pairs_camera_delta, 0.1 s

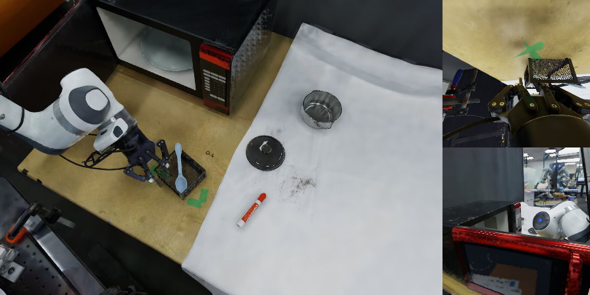R -164 86 825, 55 75 36, 68 -66 33, 36. Camera 830, 0 -45 -89

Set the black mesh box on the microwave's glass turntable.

grip=-36
